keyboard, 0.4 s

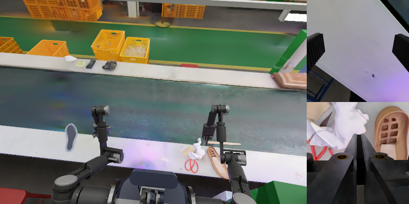R 436 1126 526, 4 96 -29, 99 -1 11, 0. L -374 1122 577, -4 100 -3, 80 5 60, 75. Camera 1301, 2 77 64, 100 -2 0

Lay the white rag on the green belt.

R> a1 f47 w80 i15 e10
